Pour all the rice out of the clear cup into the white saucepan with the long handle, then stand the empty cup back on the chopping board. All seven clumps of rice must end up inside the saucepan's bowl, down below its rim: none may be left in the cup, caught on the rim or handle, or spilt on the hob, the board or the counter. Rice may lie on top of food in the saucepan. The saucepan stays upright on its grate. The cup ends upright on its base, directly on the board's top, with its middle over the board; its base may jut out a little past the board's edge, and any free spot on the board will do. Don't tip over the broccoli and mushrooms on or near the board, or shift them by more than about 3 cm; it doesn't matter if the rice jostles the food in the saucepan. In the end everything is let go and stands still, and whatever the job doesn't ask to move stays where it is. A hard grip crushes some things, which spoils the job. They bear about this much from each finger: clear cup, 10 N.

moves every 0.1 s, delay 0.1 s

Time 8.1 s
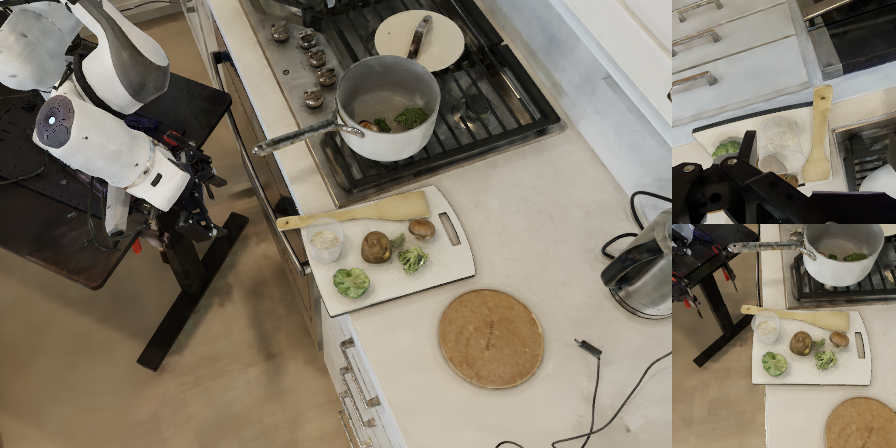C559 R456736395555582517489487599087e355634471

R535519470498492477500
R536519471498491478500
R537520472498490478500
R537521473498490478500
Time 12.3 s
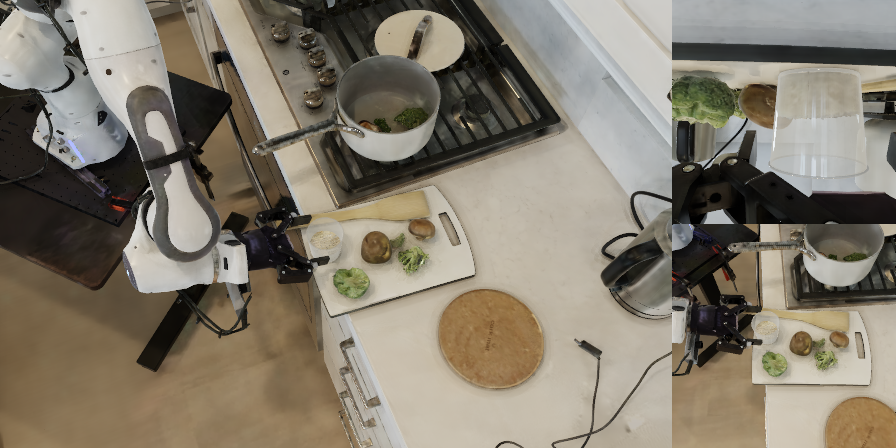C559 R497758396588532536462499593087e405655453

R510509502498501503500
R510508501498501503500
R509507501499502503500
R506506500499502503500
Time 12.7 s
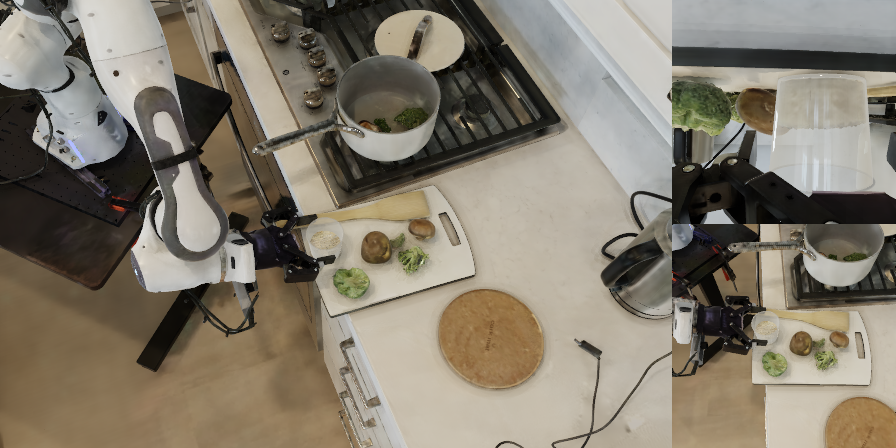C559 R499759397588532536462500593087e406655453

R503505499499502503500
R502504499499501503500
R501504499499501503500
R501503500
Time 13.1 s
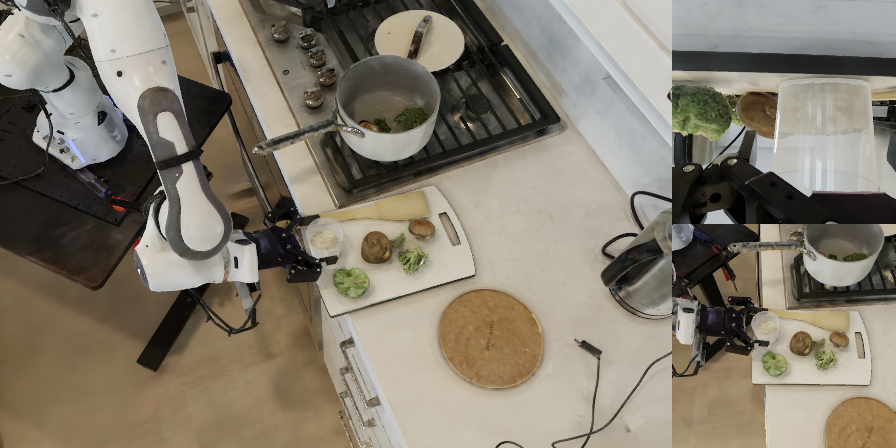C559 R500760397588533535463500593087e407656454

R501502500
hold
hold
hold
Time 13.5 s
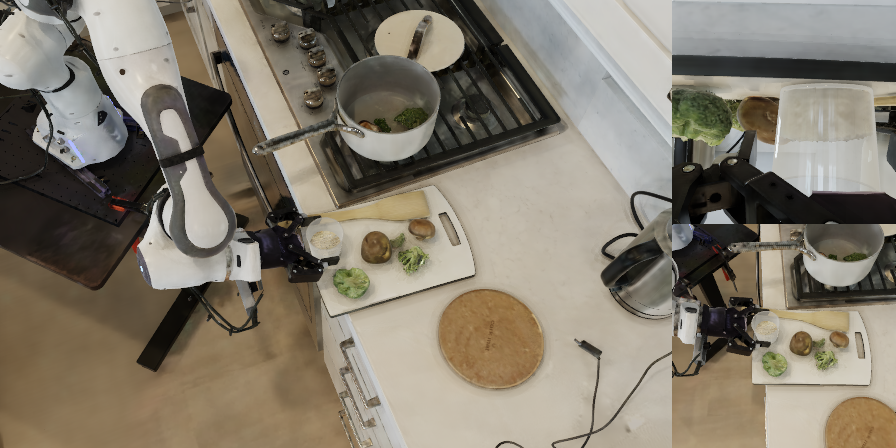C559 R501761397587534535463500593087e407656454

R498499499
hold
hold
hold
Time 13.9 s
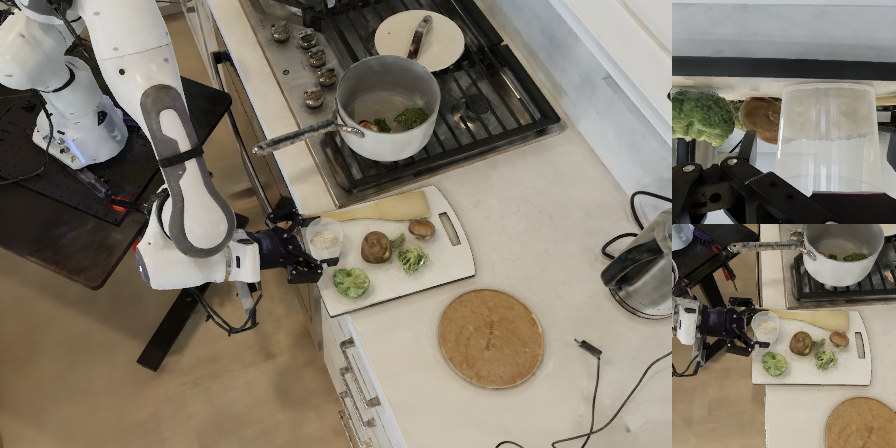C559 R500761397587534534464499593087e407656454

R500499502
R500500502
hold
hold
hold
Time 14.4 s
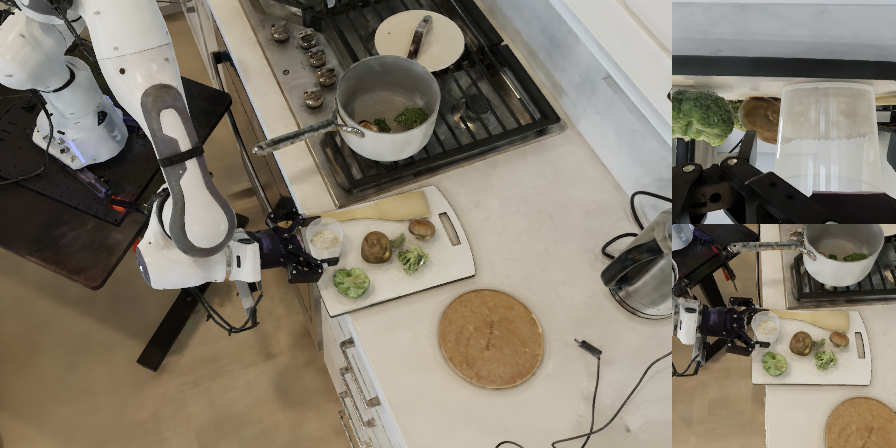C559 R500760397587535535463499593087e407656454

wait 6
R499500501500500500478
R499499501500500500478
R499499500500500499480
R499499500500500499490
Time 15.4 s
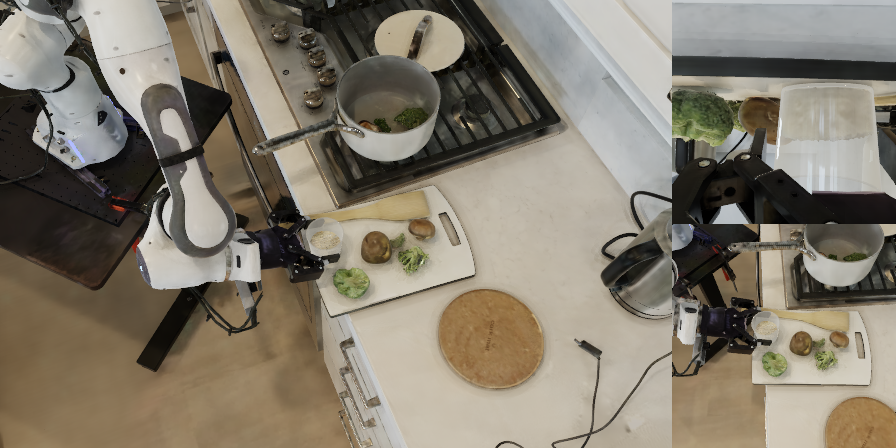C559 R500761397587535535463499593066e407656454

hold
hold
hold
hold
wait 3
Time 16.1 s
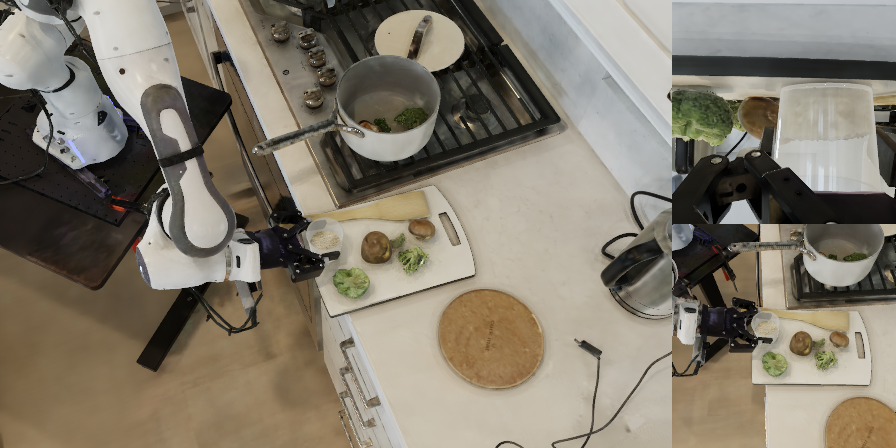C559 R500760397587534535463499593065e407656454

hold
hold
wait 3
R501500501499500500523
R501500501500500500523
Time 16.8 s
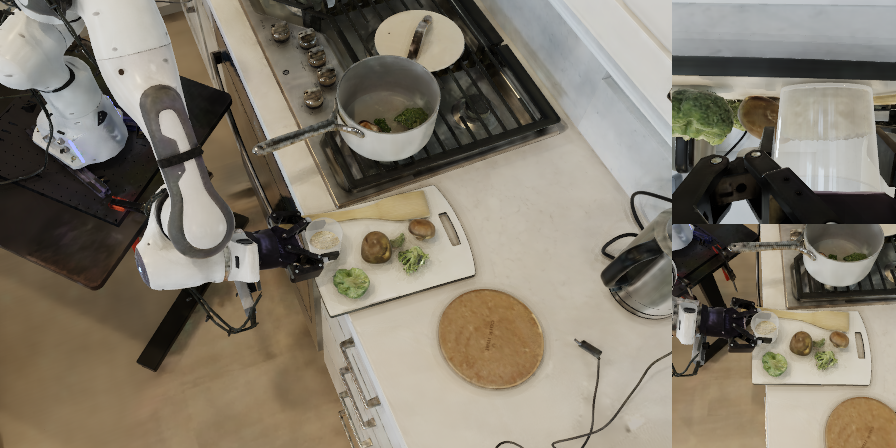C559 R500760397587534535463500593067e407656454

R501500501500501500520
R501500501500501500511
hold
hold
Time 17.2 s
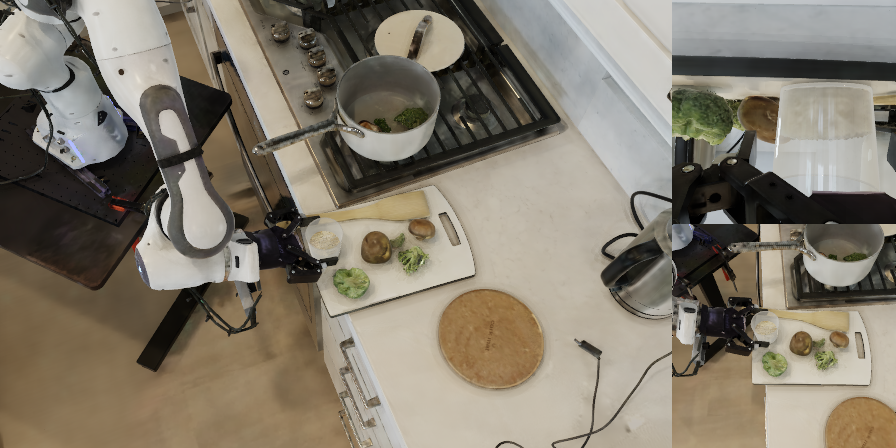C559 R500760397587534535463500593087e407656454

hold
hold
hold
hold
hold
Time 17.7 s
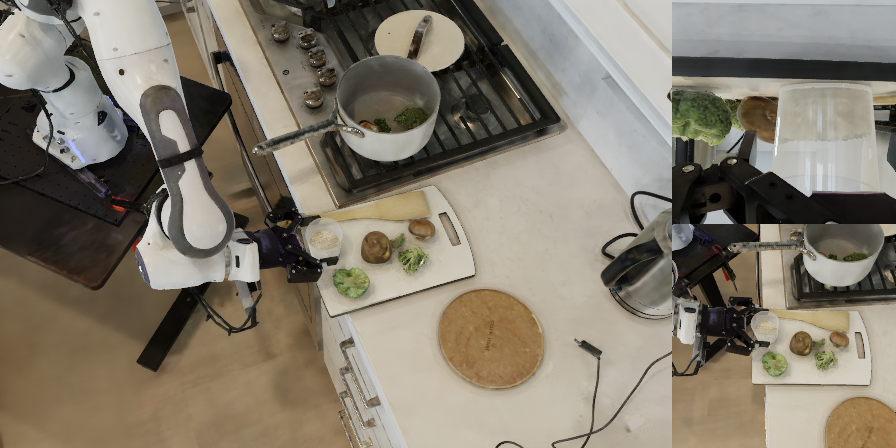C559 R500760397588534535463499593087e407656454

hold
R500500499499500501477
R499500499499500501477
R499500499500500501480
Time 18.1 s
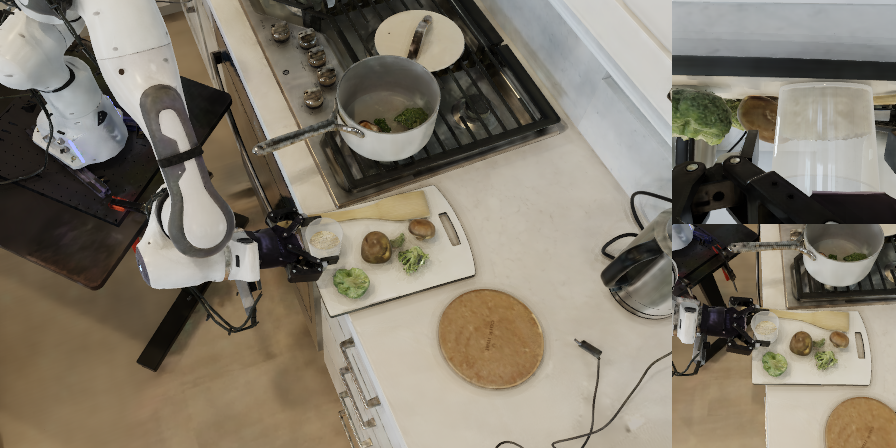C559 R500760397588534534464500593075e407656454

R499500500500500500490
hold
hold
hold
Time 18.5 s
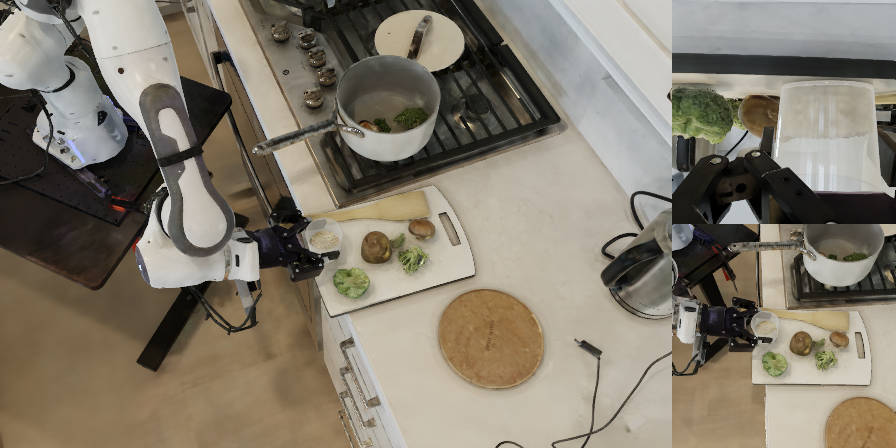C559 R500760397588534534464500593065e406655454

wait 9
R500501500500500500523
R500501500500500500523
R500500500500500500520
R501499499500500500511
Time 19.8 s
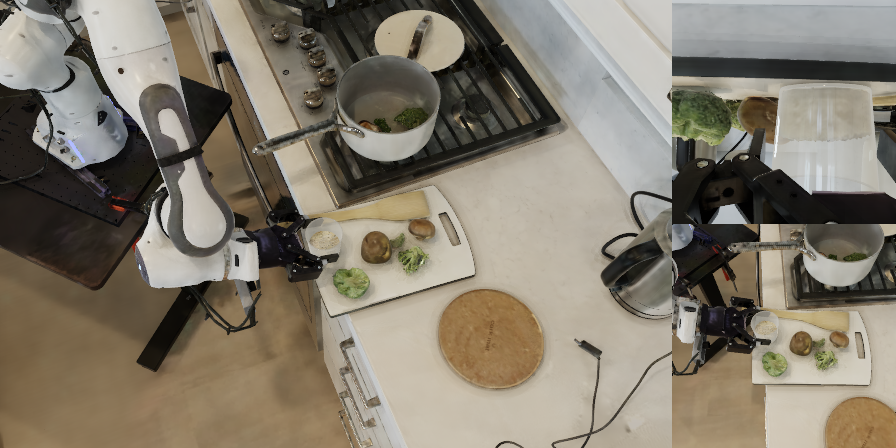C559 R500761397588534534464500593085e406655454

R501498499
R501498499
R501498499
R501499499
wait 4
R501499499
hold
R501499499500500500477
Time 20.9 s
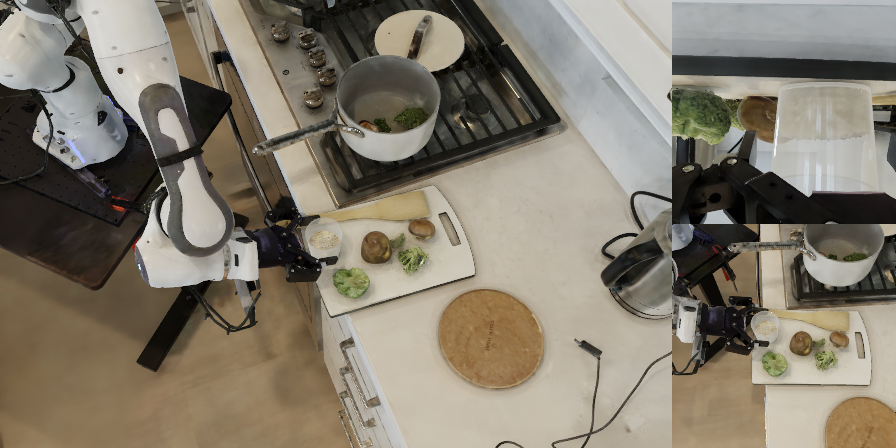C559 R500760397588534534464500593087e406655454

R501499499500500500477
R500500499500500501480
R500500500500500501490
hold
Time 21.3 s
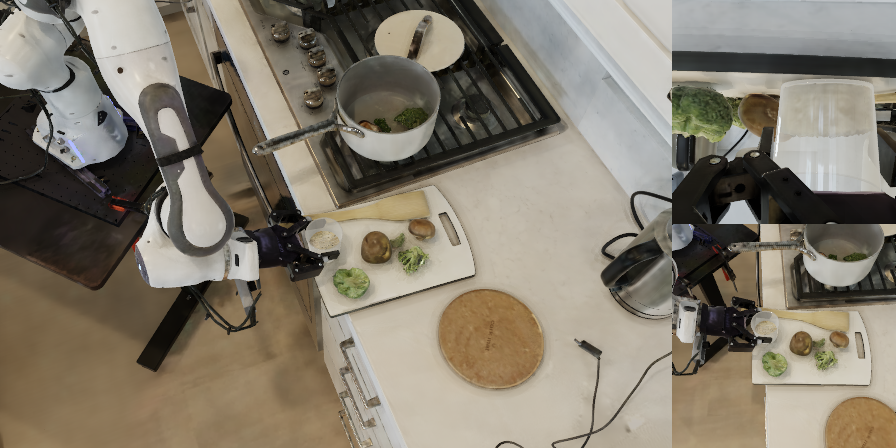C559 R500760397588534534464500593065e406655454

hold
hold
hold
hold
hold
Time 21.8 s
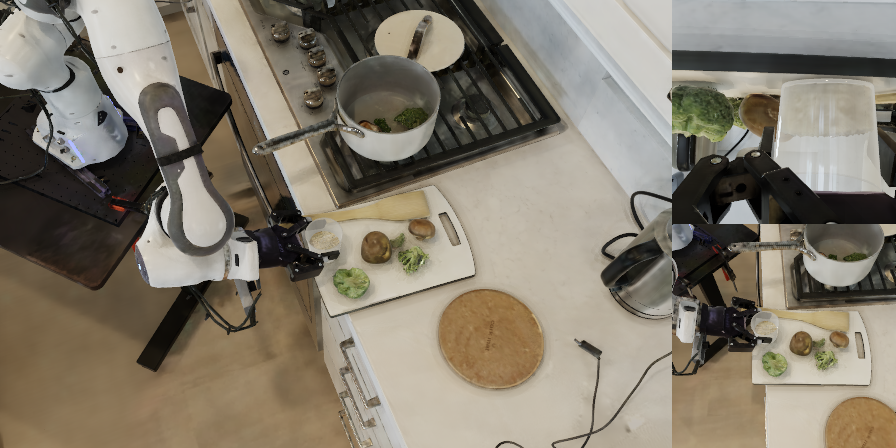C559 R500760397588534534464500593065e406655454

hold
hold
hold
hold
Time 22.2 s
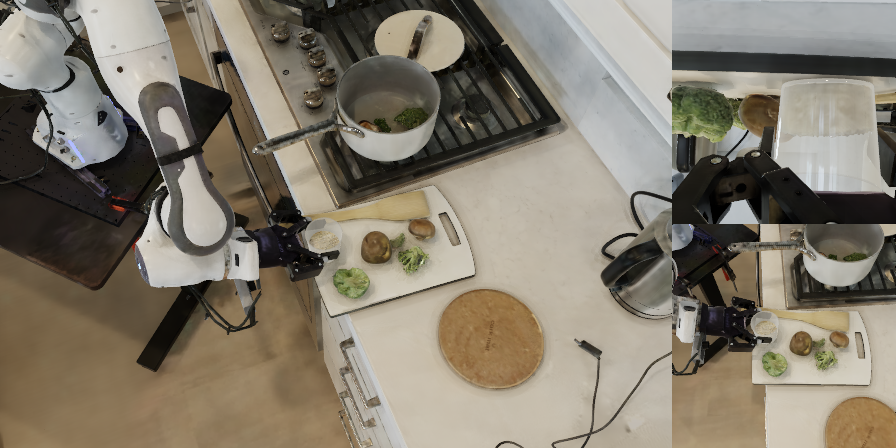C559 R500760397587535534464500593065e406655454

hold
hold
R500500500500499500522
R500500500500499500523
R500500500500500500520
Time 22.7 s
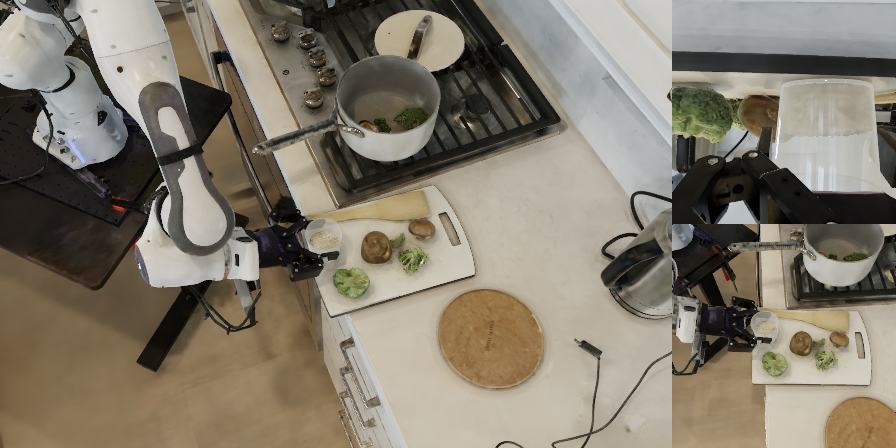C559 R500760397587535534463500593076e406655454

R501500499500500499511
hold
hold
hold
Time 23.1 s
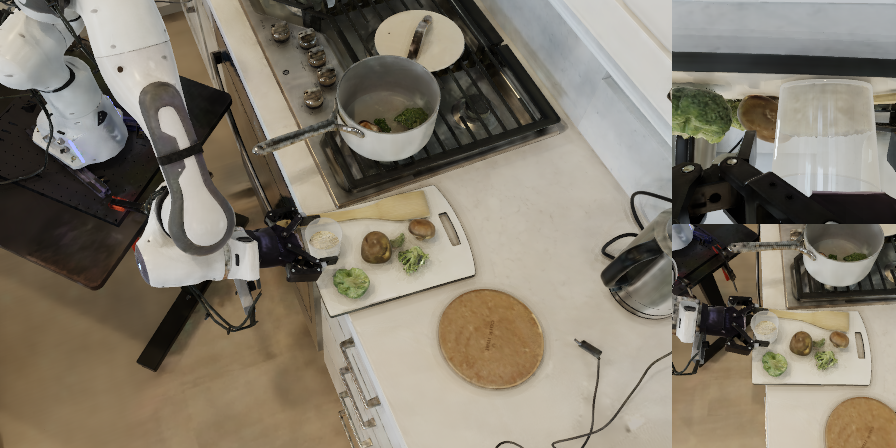C559 R500760397587535534463500593087e406655454

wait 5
R500500500
R500499500
R500499500500500499477
R500500499500500500477
R500500499500500500480
R500500499500500500490
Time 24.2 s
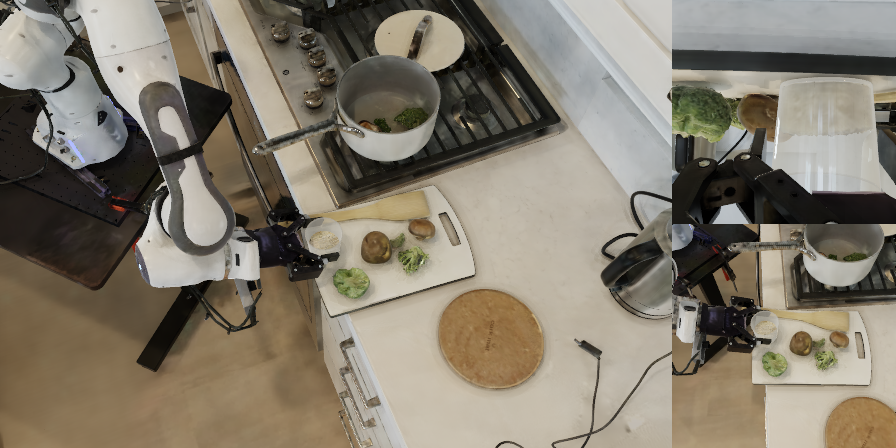C559 R500760397587535534463500593066e406655454

hold
hold
hold
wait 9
R500500500500500500522
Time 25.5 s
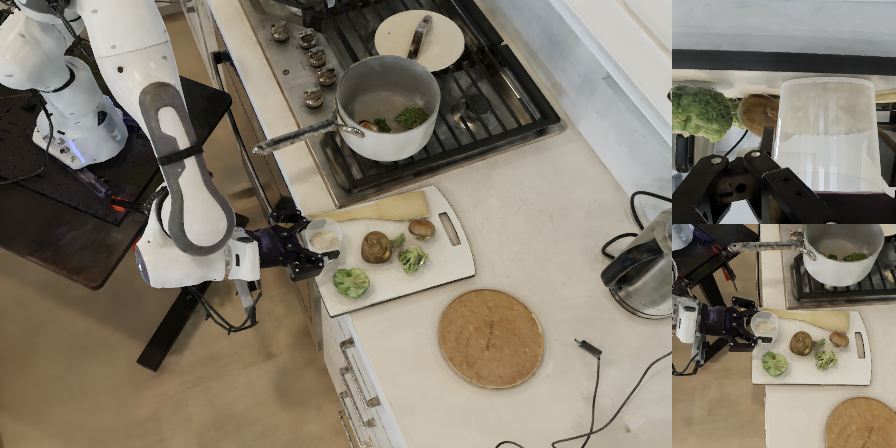C559 R500760397587535534463500593065e406655454

R500500500500500500522
R500500500500500500520
R500500500500500500511
hold
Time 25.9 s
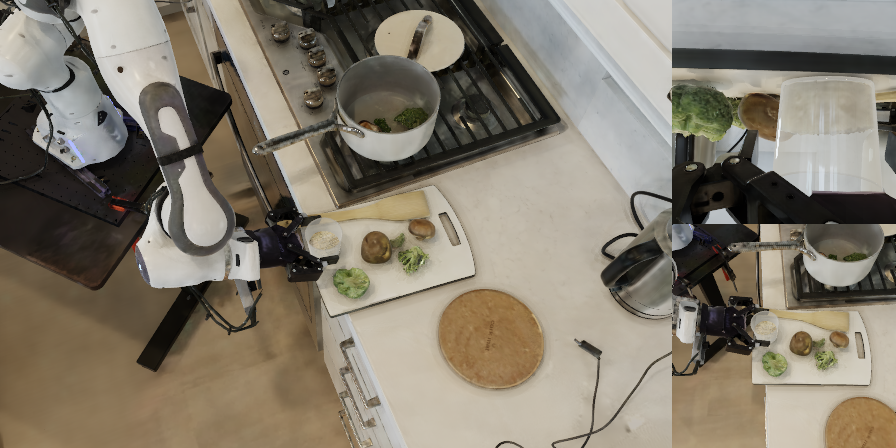C559 R500760397587534535463500593087e406655454

hold
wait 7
R500499500
R500499500500500500477
R500499500500500500477
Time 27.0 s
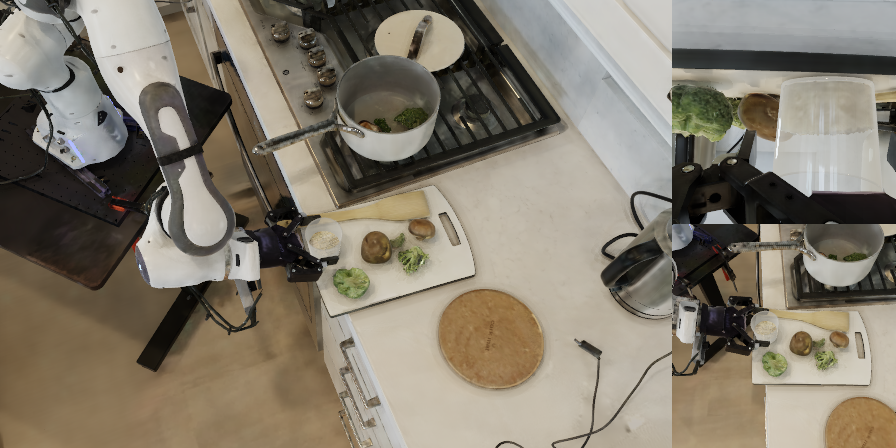C559 R500760397587535535463500593084e406655454

R500499500500500500480
R500499500500500500490
hold
hold
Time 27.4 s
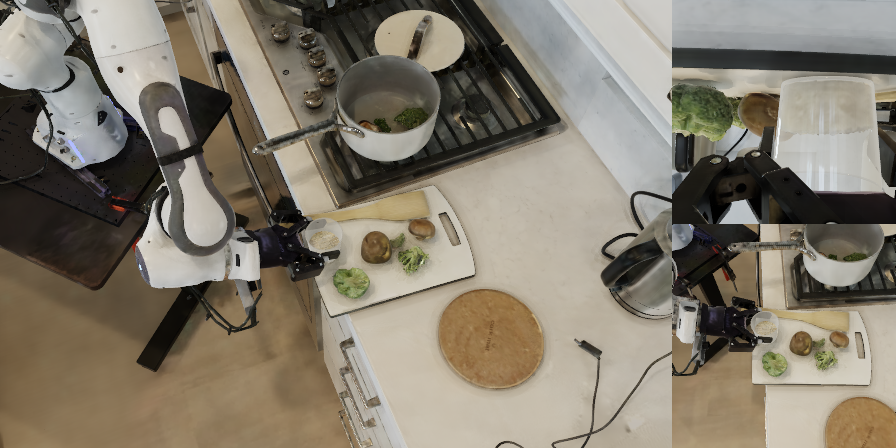C559 R500760397587534535463500593065e406655454

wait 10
R499500501500500500522
R499500501500500500522
R499500501500500500520
R499500501500500500511
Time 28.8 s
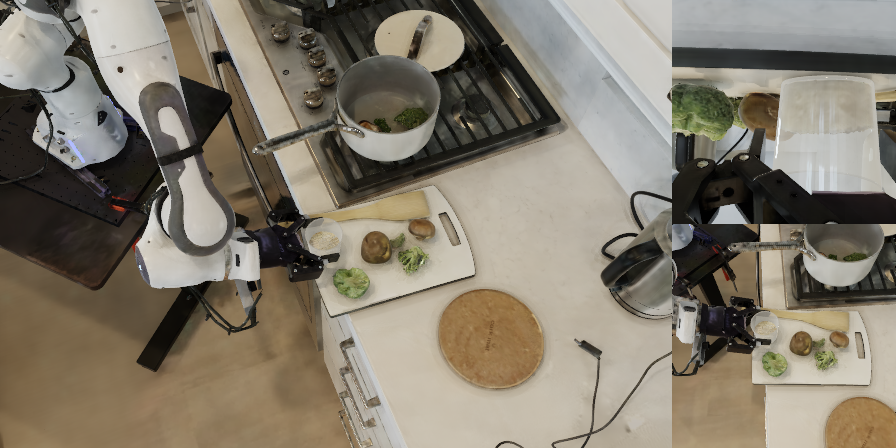C559 R500760397587534534463500593085e406655454

hold
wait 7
R500499501
hold
R500499501500500500477
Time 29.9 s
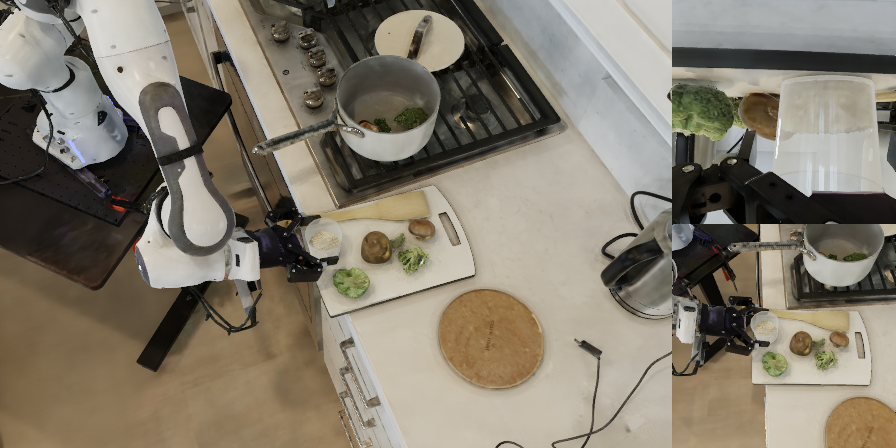C559 R500760397587534534463500593087e406655454

R500499501500500500477
R500499501500500500480
R500499501500500500490
hold
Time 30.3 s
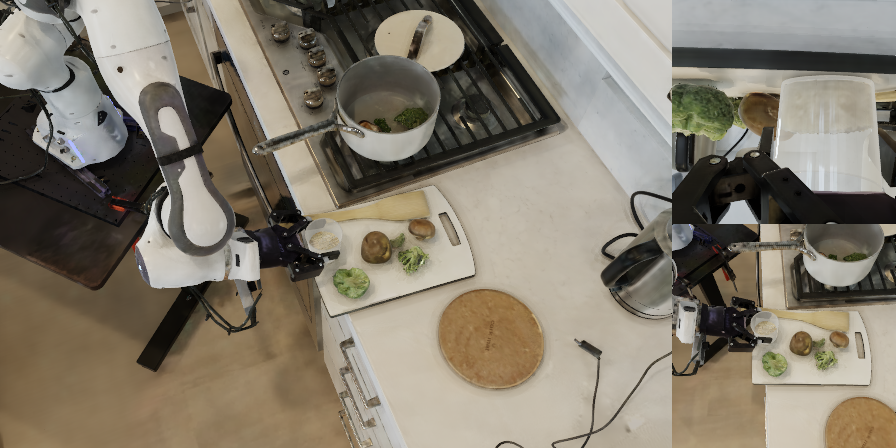C559 R500760397587534534463500593065e406655454

hold
hold
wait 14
R499500499500500500522
R500500499500500500522
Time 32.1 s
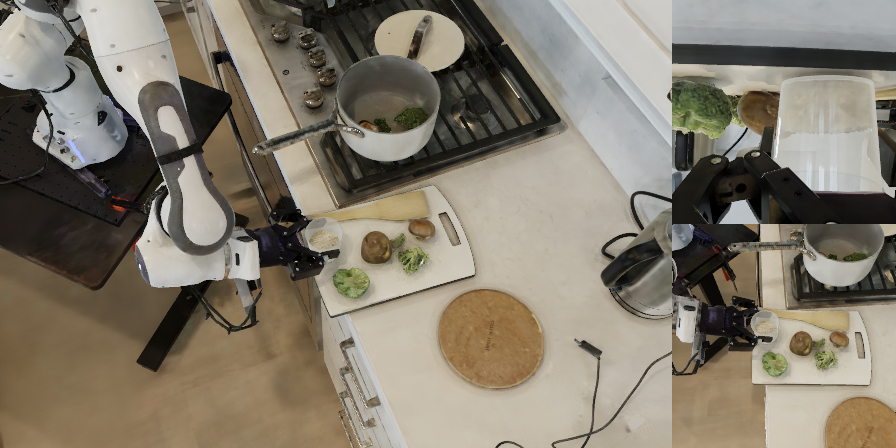C559 R500759397587534535463500593067e406655454

R500500500500500500520
R500500500500500500511
hold
hold
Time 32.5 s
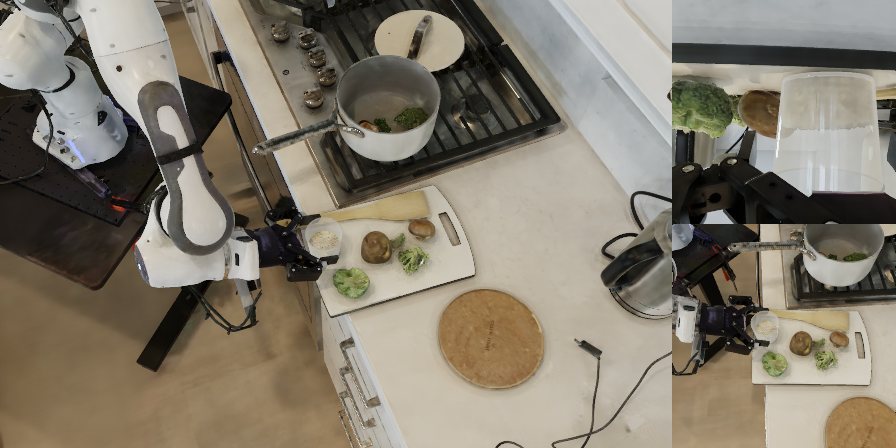C559 R500759397587534534463500593087e406655454

hold
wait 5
R500501500500500500477
R500501500500500500477
R500501500500500500480
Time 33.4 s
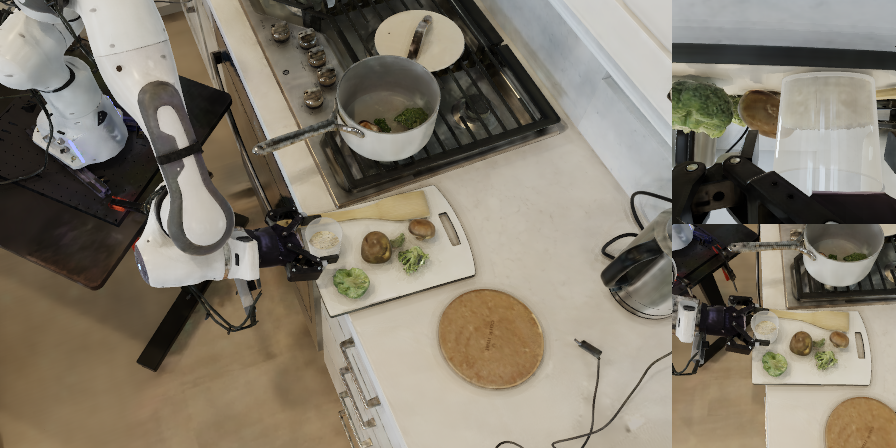C559 R500759397587534534463500593075e406655454

R500501500500500500490
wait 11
R500488500
R500476500
R500453500
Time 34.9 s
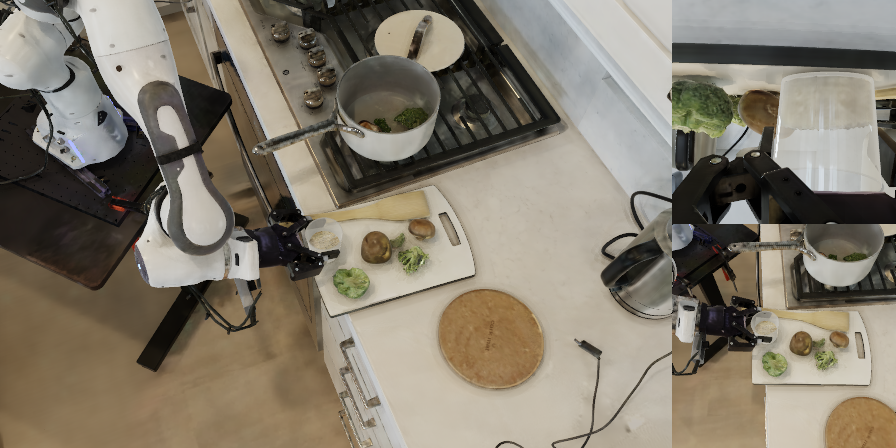C559 R500758397587534535463500593065e404654455

R500433500
R499442500
R498458500
R497480502
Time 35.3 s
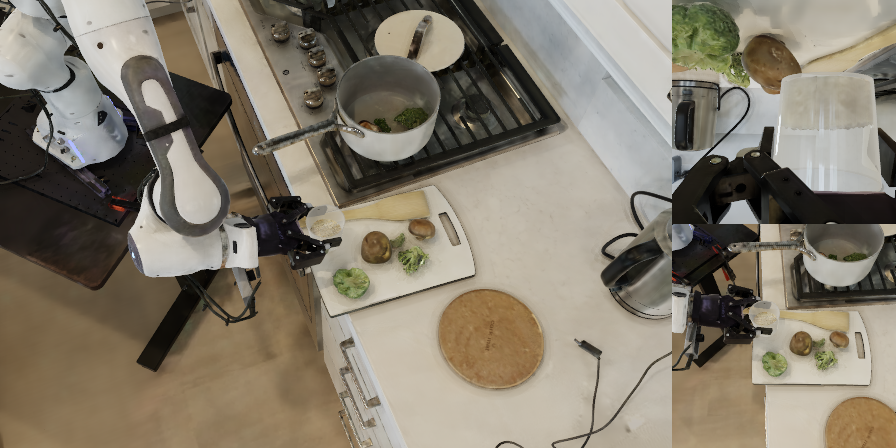C559 R501743396588533535463501593065e399649457

R497495503
R498501503
R499500502
R500498500
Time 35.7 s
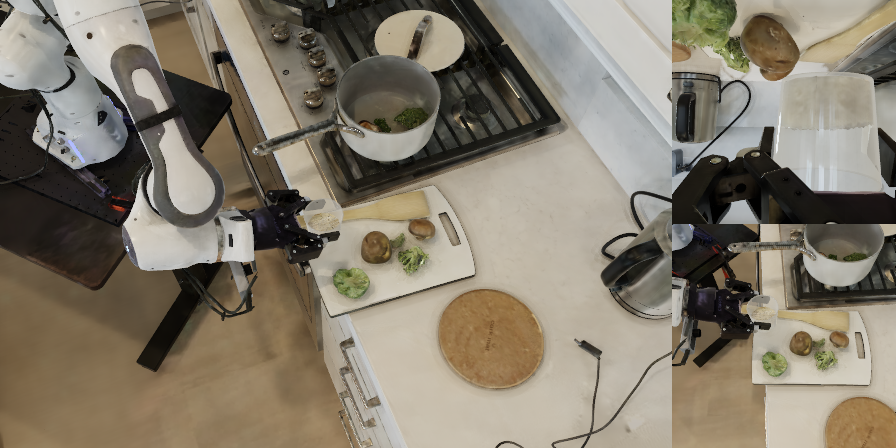C559 R500743397588534535463500593065e397647458

R500496499
R500496499
R500496499
R500498499
